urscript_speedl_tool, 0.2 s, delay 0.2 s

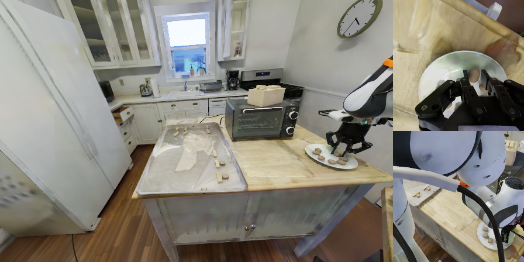R 644 405 455, 0 100 0, 49 0 -87, 29. Camera 428, -3 47 88, 100 7 0

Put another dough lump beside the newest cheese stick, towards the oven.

speedl(in_tool([0.003, -0.002, 0.005, 0.00, 0.00, 0.00]), a=5)
rq_move(255)
